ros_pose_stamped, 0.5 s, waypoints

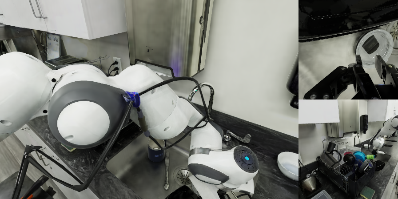R 550 -428 -84, 27 21 -94, 47 83 32, 25. Camera 71 -454 606, 73 46 -51, 52 -85 -3
pose: {position: {x: 0.5500, y: -0.4279, z: -0.0835}, orientation: {x: 0.261, y: 0.950, z: 0.138, w: 0.103}}
gripper: {position: 0.0245}

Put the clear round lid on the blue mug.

pose: {position: {x: 0.5575, y: -0.4287, z: -0.1348}, orientation: {x: 0.264, y: 0.949, z: 0.136, w: 0.106}}
gripper: {position: 0.0252}
